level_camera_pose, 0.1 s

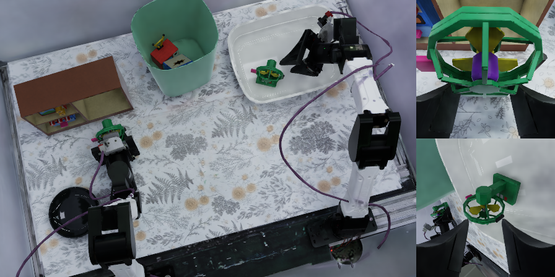R 242 1265 527, -66 68 31, 67 73 -16, 51. L -286 1336 314, -33 24 91, 94 1 34, 66. Camera 1387, 0 97 23, 100 0 0
R561816382434568531567573484051 L428834328467524591594501534066

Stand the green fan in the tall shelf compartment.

R561816382434568531567573484052 L429833330470521593595498531024
